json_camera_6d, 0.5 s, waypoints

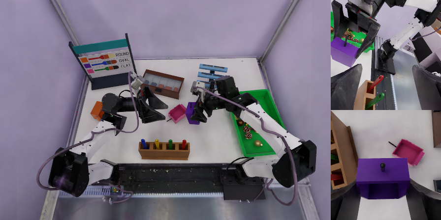R 127 5 859, -79 12 60, 29 -79 54, 66. L -7 1 738, 99 -6 -15, -10 46 -88, 84. Camera 973, -3 -48 -88
{"right": {"position": [0.127, 0.005, 0.859], "rotation": [-0.539, -0.599, -0.593, 0.291, -0.792, 0.536], "gripper": 0.066}, "left": {"position": [-0.007, 0.001, 0.738], "rotation": [-0.122, -0.886, -0.446, -0.102, 0.459, -0.883], "gripper": 0.084}}

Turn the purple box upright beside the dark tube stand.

{"right": {"position": [0.161, 0.032, 0.909], "rotation": [-0.869, -0.334, -0.365, 0.135, -0.870, 0.474], "gripper": 0.025}, "left": {"position": [-0.007, 0.001, 0.739], "rotation": [-0.122, -0.887, -0.445, -0.102, 0.457, -0.883], "gripper": 0.084}}
